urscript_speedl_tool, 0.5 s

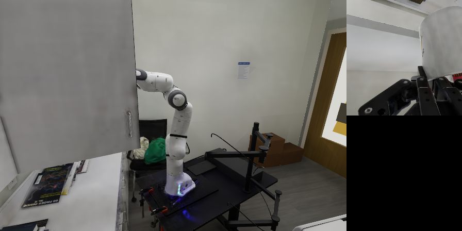R -576 212 795, -53 63 -57, 67 -9 -73, 9. Camera 857, 0 29 96, 100 0 0

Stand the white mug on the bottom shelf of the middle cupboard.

speedl(in_tool([-0.091, -0.081, 0.122, 0.37, -0.04, 0.32]), a=5)
rq_move(254)
